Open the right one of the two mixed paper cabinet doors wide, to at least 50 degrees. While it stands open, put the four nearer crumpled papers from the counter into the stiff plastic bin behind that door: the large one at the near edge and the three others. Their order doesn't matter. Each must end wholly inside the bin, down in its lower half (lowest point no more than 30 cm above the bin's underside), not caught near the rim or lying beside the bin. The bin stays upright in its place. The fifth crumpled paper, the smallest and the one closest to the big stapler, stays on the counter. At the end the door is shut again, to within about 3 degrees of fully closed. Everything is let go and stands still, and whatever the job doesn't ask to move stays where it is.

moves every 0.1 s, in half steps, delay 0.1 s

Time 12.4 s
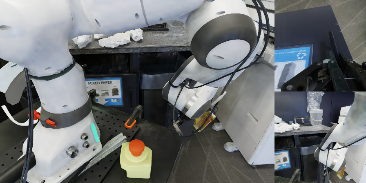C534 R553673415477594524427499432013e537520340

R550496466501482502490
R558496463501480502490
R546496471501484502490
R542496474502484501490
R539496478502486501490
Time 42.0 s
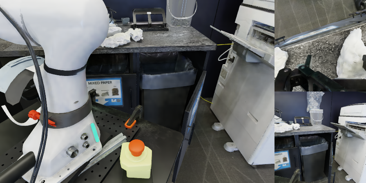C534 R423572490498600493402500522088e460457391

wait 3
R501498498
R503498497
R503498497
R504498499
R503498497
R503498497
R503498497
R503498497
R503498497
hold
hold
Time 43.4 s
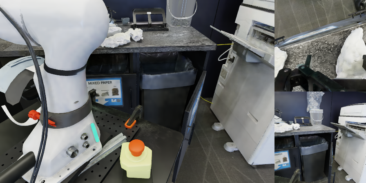C534 R423571490498600493402500522088e460458391

hold
hold
hold
hold
hold
hold
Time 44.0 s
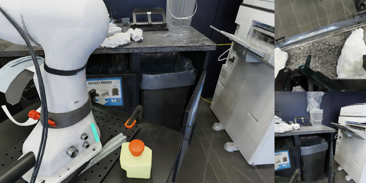C534 R423571490498600492402500522088e459457390

hold
R497480503
R494458502
R483446505511504496500
R471440507519506494500
R456452507531508491500
R450468509538510488500
R466486506532508490500
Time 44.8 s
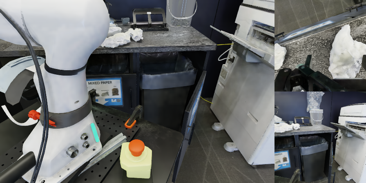C534 R417562492501600504404500526088e457453385

R472494504530506489500
R480496510531506491500
R482496516531506491500
R485498513523504493500
R485496511521504494500
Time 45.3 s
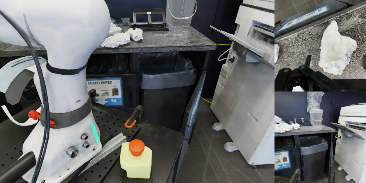C534 R412560492506598518405500531088e453450380

R485494513519502494500
R483494514521502494500
R481496512521502494500
R481496512522502495500
R482496510518500497500
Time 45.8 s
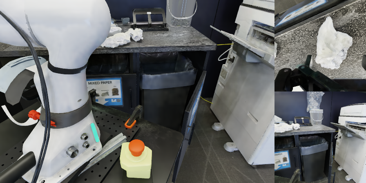C534 R409559493511595528406501534088e451448378

R486498510514500498500
R492498509510498499500
R495500510508498500500
R495502510506496498500
R495502510506496498500
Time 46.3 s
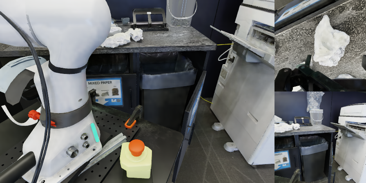C534 R408559493512594532407500536088e450448377

R494502508506496498500
R494504506
R495504506
R497504503
R497504503
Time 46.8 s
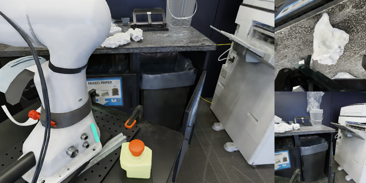C534 R408559493513593534406500534088e450448377

R499504502
R499504502
R499504502
R499502502
hold
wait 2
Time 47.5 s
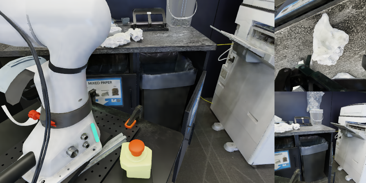C534 R407559493513593534406500534088e450448377

R499498504
R499498504
R499498504
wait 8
R502508501
R504514505498500501500
R505520511496502501500
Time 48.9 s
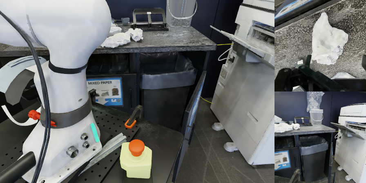C534 R407559494512593534406500534088e451449378

R507522515
R505522515
R505522515496502501500
R505522515
R505522515
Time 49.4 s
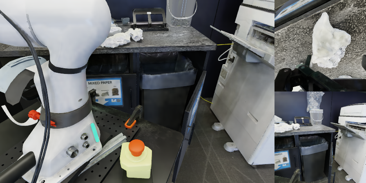C534 R408563496512594532406500535088e451450381

R505522517496500501500
R505522515
R504522513
R504524511
R504524511
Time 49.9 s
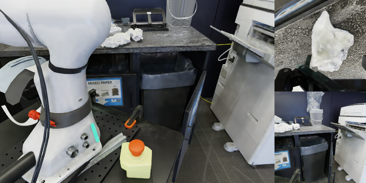C534 R409568498511595530407500536088e451453386

R502524512
R499516511
R499518511
R499518509
R499522511
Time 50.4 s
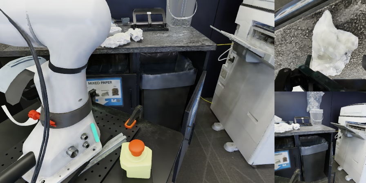C534 R410572499512595530407500536088e452455388

R499524511
R497526511
R497526511
R495526512
R495518510
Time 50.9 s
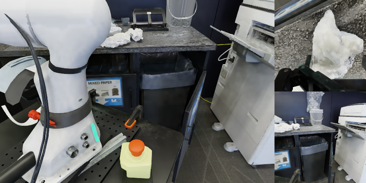C534 R411576500512595530407500536088e452457391

R495516510
R495518510
R497520509
R496516507
R496516507
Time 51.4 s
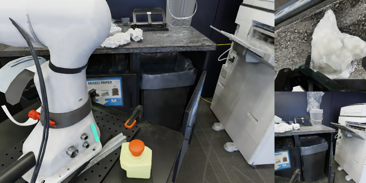C534 R411580501512595529407500536088e452459393

R497514509
R497514509
R497514509
R494514508
R494512508
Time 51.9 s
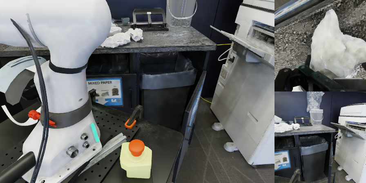C534 R412583502512595529407500536088e452461395

R494512508
R495506506
R495504506
R495500504
R495498504
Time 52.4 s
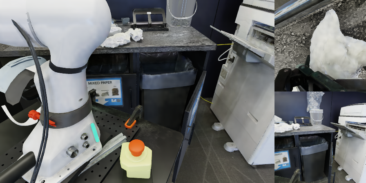C534 R411584503511595530407500536088e452462396

R495498504
R495498504
hold
hold
hold
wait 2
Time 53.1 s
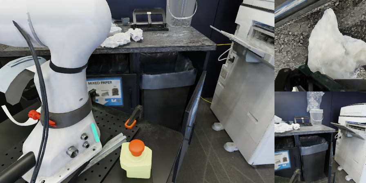C534 R411584503511595530407500536088e451462396

R502500499500502500460
R501500498500502500460
R501500498500500500460
R503502495499500498460
R503502495499500498460
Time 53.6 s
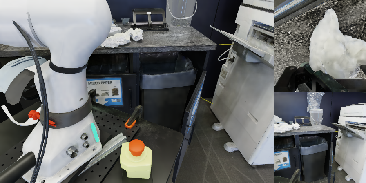C534 R411584504511594531407499536077e451462396

R503504495499500498460
R503504495498500501460
R503504495
R503504495
R503504495
R503504495
R512480490
R521456485
R527432479
R533412471
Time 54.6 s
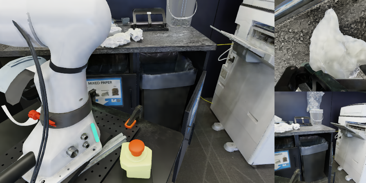C534 R412582504511594531407499537075e451461395

R525426467
R519450465495498497490
R512474465494498495490
R506490467493498496490
R504494472493498496490
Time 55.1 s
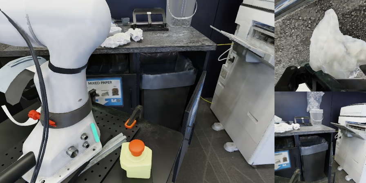C534 R415573504511594533407497537075e453456390

R505492475493498498490
R504488480
R506488486
R506492492
R503498497
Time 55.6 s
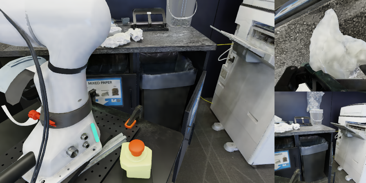C534 R415572501511595531407499536075e453455388

hold
R499504502
R497504503
R497502505
R497502505
R497502505
R497502505
R497502505
R497502505
R497502505
R497502505
R497502505
R497502505
R497502505
R497500505
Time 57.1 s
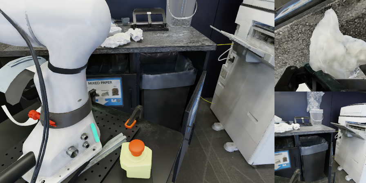C534 R416572500511595530407500536075e453455388

R497500503
hold
hold
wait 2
R521490481498500501490
R543480464497498503490
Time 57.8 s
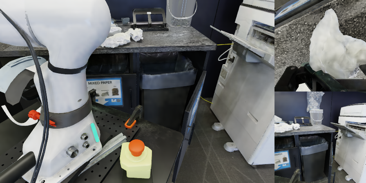C534 R415572501511595530407499536075e454454387

R565470446495498506490
R563468445
R570466435499498502490
R569468424499496502490
R575470416499496504490
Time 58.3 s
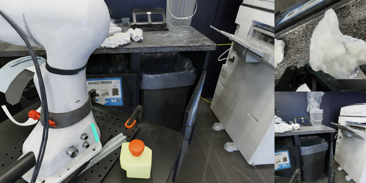C534 R425569495507596526407497536075e457450381

R564474428
R570478428501496502490
R573482425501496504490
R581486423502496506490
R570488435
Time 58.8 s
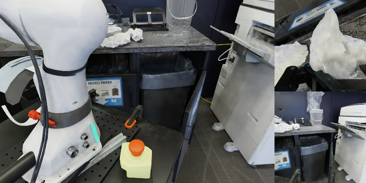C534 R435566486502597524406494534075e458445372

R574490433502498501490
R575494431503498503490
R583496429503498503490
R574496440
R578502440504498501490
